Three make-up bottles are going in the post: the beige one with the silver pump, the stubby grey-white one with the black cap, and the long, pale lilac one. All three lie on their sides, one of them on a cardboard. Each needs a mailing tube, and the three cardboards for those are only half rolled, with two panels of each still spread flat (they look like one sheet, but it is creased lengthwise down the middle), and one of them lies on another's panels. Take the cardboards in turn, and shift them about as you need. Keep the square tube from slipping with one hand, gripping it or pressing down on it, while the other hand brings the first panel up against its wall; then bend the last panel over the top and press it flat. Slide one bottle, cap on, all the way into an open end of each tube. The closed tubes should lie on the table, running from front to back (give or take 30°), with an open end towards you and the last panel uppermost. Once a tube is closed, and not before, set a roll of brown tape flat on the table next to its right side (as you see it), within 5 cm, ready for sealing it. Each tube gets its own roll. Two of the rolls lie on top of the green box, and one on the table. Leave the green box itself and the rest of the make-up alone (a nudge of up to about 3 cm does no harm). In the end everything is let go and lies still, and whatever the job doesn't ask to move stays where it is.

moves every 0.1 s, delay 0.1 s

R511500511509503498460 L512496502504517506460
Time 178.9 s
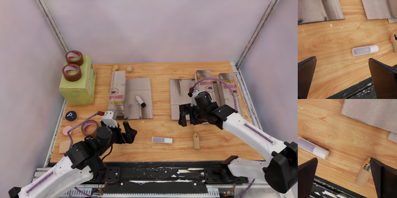C556 R538707353465580549593523530089 L466696336544546577588461473088

R522501521517506496460 L525493505509535512460
R544510522524511494460 L528492521510545518460
R560513522529515493485 L531486535511551520460
R568516521531517493491 L529476549516554514460
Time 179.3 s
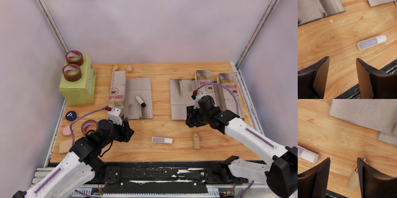C556 R546712354471576558595516526041 L468701340551556565586473457037

R568515521532517493500 L527470558522556507470
R566518519529517492500 L513471571528552498491
R566521514525517492500 L502471580532548492500
R553518509518515493500 L485481581531538488500
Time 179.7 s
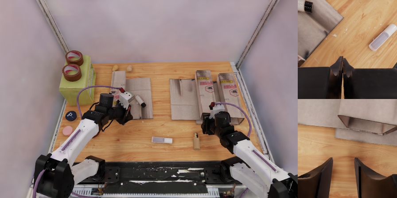C556 R568725354489564576599506509036 L470702360567561542563483425000

R540513506513512494500 L474491575529530486500
R518499510511505496500 L475494554523521487500
R507491512509501497500 L481492539519514490500
R503488511508500498500 L494484521515511492500
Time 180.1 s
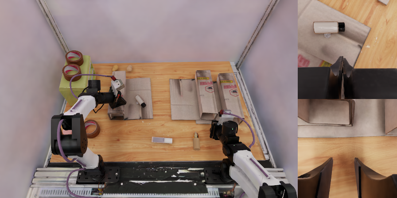C556 R580732353502558582600501497036 L458706383579549536546490412000

R503489509506500498500 L502479511513509494500
R503491508505500499500 L505480505510507495500
R503492507505501499500 L504483504507505496500
R502493506504500499500 L503484504506504496500
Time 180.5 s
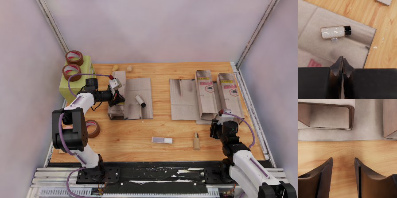C556 R580731354502556583600500497036 L458706386583544535541495409000

R500495504503500499500 L502485503505503496500
R500497502 L502487503504503497500
L501491501502502498500
L501495501
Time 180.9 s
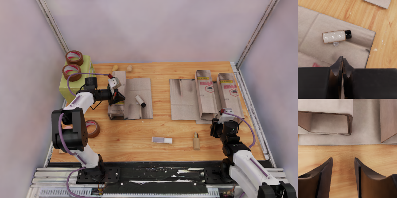C556 R580729356503553585600500497036 L458703387585540535538499408000

hold
L500502497
L499503497
L499503498
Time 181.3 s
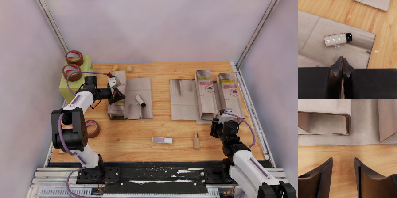C556 R581729356504553585600499496036 L458701387586539534537500407000

L499502499
hold
hold
hold
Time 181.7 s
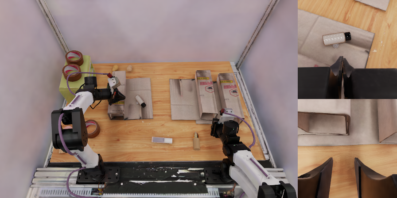C556 R581729356504553585600499496036 L458701386585539534537498407000

hold
R498493509505498501500
R497485519510497501500
R498485524512497501500
R498488525511497500500
R500490525511497500500
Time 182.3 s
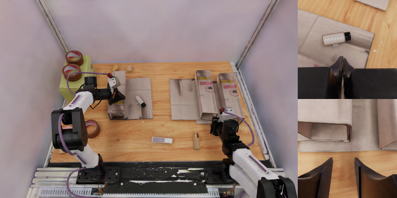C556 R581728359503549587600499497036 L458702386585539534537498407000

R501489525511497501500
R502488525512498501500
R502487525513498501500
R500486525513498500500
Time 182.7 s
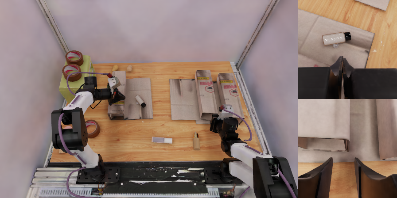C556 R582730364503547588600499497036 L458702386585539534537498407000

R500487524513498500500
R500486523513498500500
R500486523513498500500
R500488522512498500500
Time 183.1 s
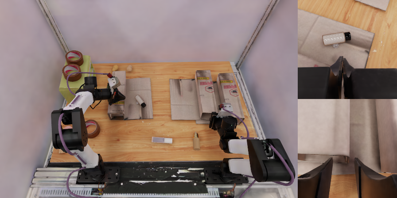C556 R582731370503541591600499497036 L458702386585539534537498407000

R499491521511498500500
R499495518508498501500
R499498515506498501500
R500497511504499501500
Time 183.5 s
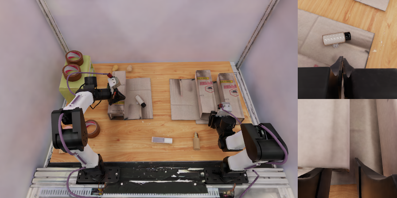C556 R582732373503538592600499497036 L458702386585539534537498407000

R500497507503499500500
R500497504502499500464
R500497503501499500464
R499497503501499500477
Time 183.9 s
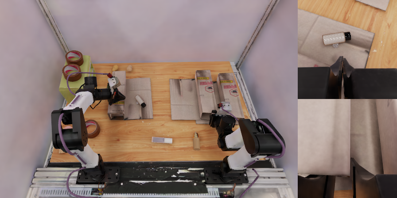C556 R582732375503536593600499497015 L458702386585540534537498407000

R499498502501498501495
R499498502501498501495
R499498502501498501495
R498498502
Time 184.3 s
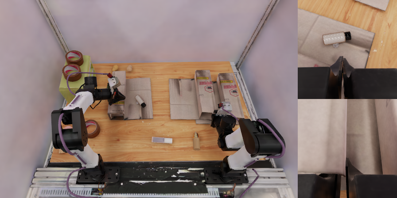C556 R582732375503536593600499497006 L458702386585540534538498407000

R498498502
R498498502
R498498502
R499498502
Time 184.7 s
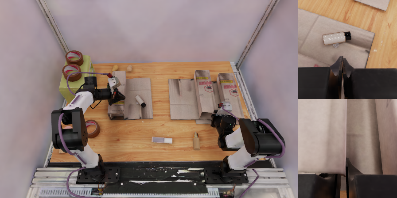C556 R582732375502535593600500498006 L458702386585540534538498407000

R499498501
R499498501
R499498501
hold
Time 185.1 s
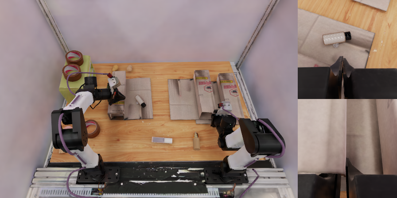C556 R582732375502535593600500498006 L458702386585540534538498407000

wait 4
R489493501501500515495
R479488502501500529495
R475474508506503541495
R476461514511507547495
R466466516511509547495
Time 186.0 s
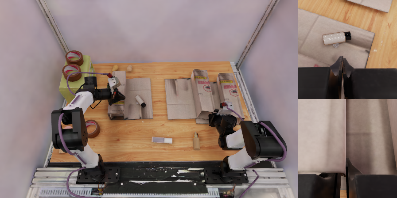C556 R578731375496536593599516498006 L458702386585540534538498407000

R457471517511509545495
R439479516509506539495
R427484514508503533495
R427485512507502527495
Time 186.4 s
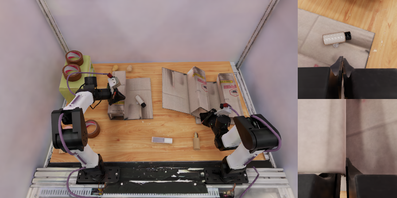C556 R563730377486533593583555492006 L458702386585540534538498407000

R432488510506502523495
R450488509506503517494
R463489508505503512494
R482488506505504508494 L508499510503495500500
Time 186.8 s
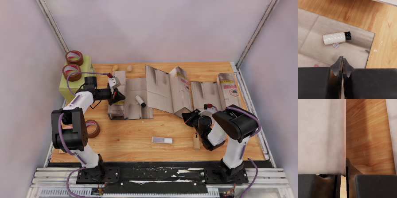C556 R539731377474530592573569498006 L458702386585540534538498407000

R494488506505505506494 L516497521505491501500
R501488506505506505495 L538504517504492500500
R503488507505506504495 L558510508501495499500
R503487507505506504494 L565515501500497498500
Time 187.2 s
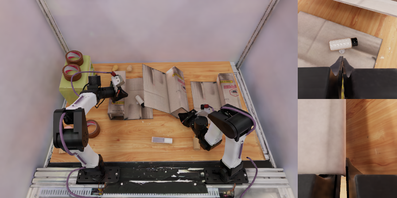C556 R535731377472529591570571498006 L464702391583539539541503409000

R503488506505506503494 L562517502499496497500
R503488506505505503495 L555520503499495498500
R501488505504503503495 L552521503499494498500
R500489504504501502494 L548521501499496499500
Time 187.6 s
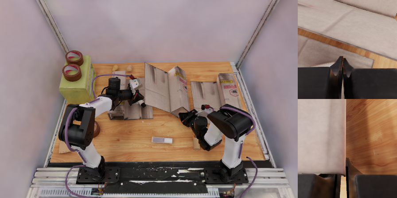C556 R536731378476528593569572496006 L485708389585539536538502408000

R499491503503500502495 L545522498499497499500
R498493502 L535520496498499499500
R497494501 L528517495498500500500
R505509498498500486495 L517508497
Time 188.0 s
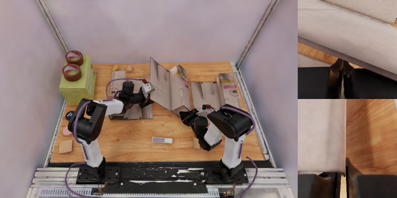C556 R537729379478526594568573496006 L499716388585541534537500407000

R514525495493502470495 L509499501
R511524495493502459495 L507494505502497498500
R508520494494501452495 L509493507503497497500
R504517494494500449495 L513496505503498498500
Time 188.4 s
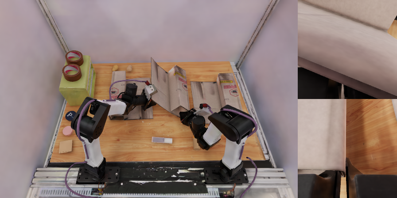C556 R537730379483529594581559496006 L501718387584542533538498407000

R504518493494500447495 L515499503502498498500
R502520494493501450495 L515500501
R502519495493501454495 L513499501501500498500
R503519495493501465495 L509497502
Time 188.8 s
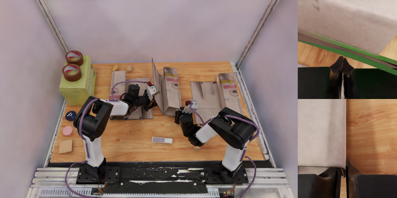C556 R530730380491532594597525501006 L504720387584542534538498407000

R506520495494502473495 L507495503
R512522493494503480495 L506493503
R514521493494503484495 L506491503503500498500
R515520492493503487495 L495489496499501499500
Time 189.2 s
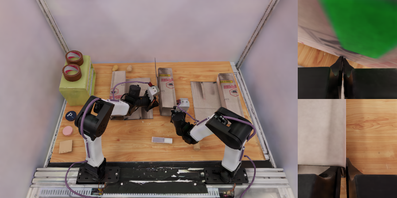C556 R527729381495532595600510502006 L504721387584543534538498408000

R515520492493503488495 L483488489495503499500
R515520492493503489495 L480468500497501497500
R515520492493503489495 L481446512500499495500
R514520492493502489495 L494432526507497492500
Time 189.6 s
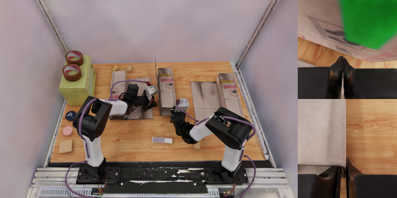C556 R527729381496532595600508502006 L502721386584544532538494408000

R514520492493502490495 L508428533511497491500
R513519492493502491495 L526450525509499491500
R512518492493501492495 L539472517506501493500
R510516493494500493495 L541503508503502495500
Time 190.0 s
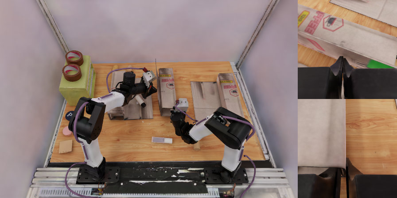C556 R528730381499533594600503500006 L503700398586532540541502409000

R507514493495500495494 L540527501500502498500
R505511494496499496494 L526535499
R504508496497499497494 L517531501499499499500
R502505497 L510526500499499499500
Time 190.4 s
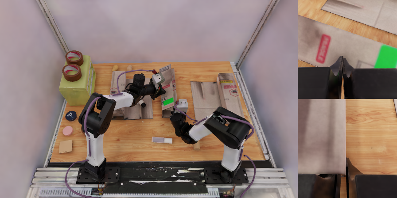C556 R530733380501536593600500499007 L514706398588531536538501407000

R502503497 L507526497498499500500
R501503497 L504522495497499501500
R501503497 L502522493495499502500
R501503498499499499529 L499522492494499503500
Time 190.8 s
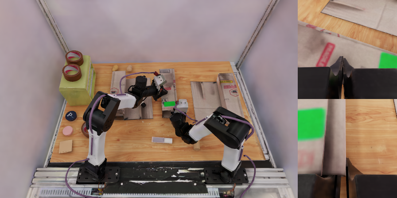C556 R530733380501536593600499499006 L517710400589527537537503407000

R502503498499499499529 L498522491493499504500
R501503498499499500524 L498522491493499504500
R498502498 L498522491493499504500
R497502498 L498521491493499504500
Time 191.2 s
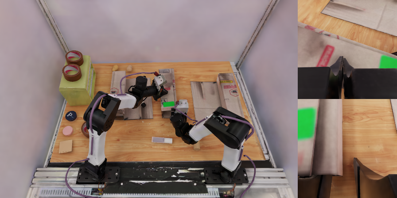C556 R531733379503536593600498498033 L517710400589527537537504407000

R498502499 L498521491494499504500
R498502499 L498520491494499503500
R498502499 L497520491494500503500
R497502498 L497520491493500503500
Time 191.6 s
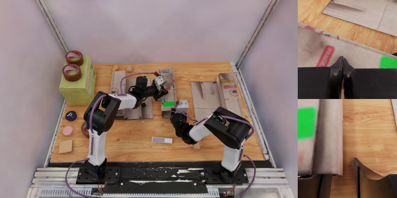C556 R531734379503536593600498498033 L518710400589527537538504408000

R498502499 L502505492495500497500
R499502499 L506490493498501490500
R499502499 L506483490499502488500
R499502499 L507476489500503487500
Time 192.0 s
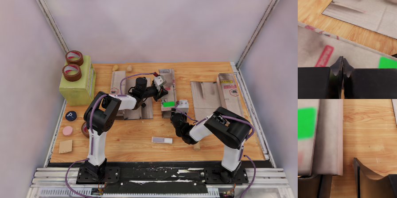C556 R531734379502536593600499498033 L518710400589524539540501408000

R499502499 L501467490501504489500
R499502499 L495459492503505491500
R499502499 L488449497506504492500
R499502499 L483440501509502492500
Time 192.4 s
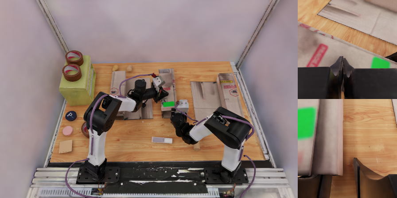C556 R531734379502536593600499499033 L518710397590521537539494408000

R499502499 L485440505511501492500
R499502499 L490443508512501492500
R499502499 L495449506512502493500
R499502499 L498455504511502493500
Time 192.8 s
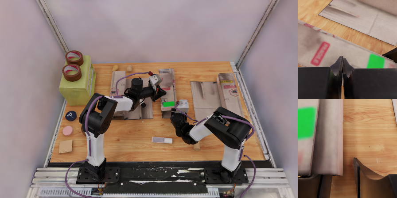C556 R531734379502536593600499499033 L514706396590521537540492409000

R499502499 L498454505512502493500
R499502499 L498453505513502493500
R499502499 L498455506512501493500
R499502499 L499462506511501494500
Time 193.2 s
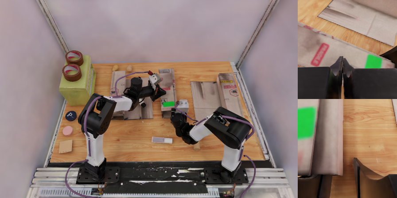C556 R531734379502536593600499499033 L514703396591519537539493408000

R499502499 L501476505508501496500
R499502499 L502490504504500498500
R499502499 L502498503
R499502499 L501501503
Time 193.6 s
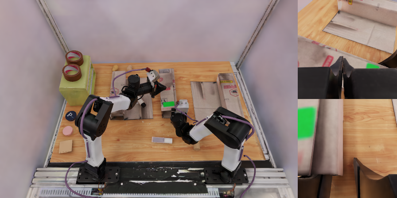C556 R531734379502536593600499499033 L514694397592511537537499407000

R499502499 L501503502
R499502499 L501504502
R499502499 L500505501
R499502499 L500505501
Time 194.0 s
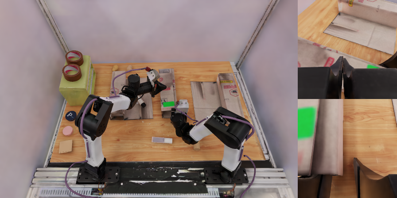C556 R531734379502536593600499499033 L514694397592510537537500407000

R499502499 L500505501
R499502499 L500505501
R499502499 L500505501
R499502499 L500505500
R499502499 L500505500
R499502499 L500505500
R499502499 L500505500
R499502499 L500504500
R499502499 L500503500
R499502499
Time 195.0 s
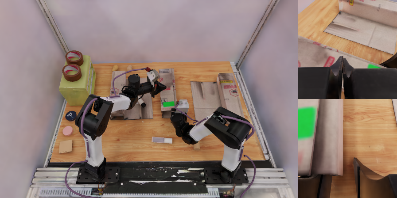C556 R531734379502536593600499499033 L514694397592511538538499407000

R499502499
R499502499
R499502499 L488508509494485502540
R499502499 L475514518489469503540
R499502499 L462521513484456505540
R499502499 L454522502482450507531
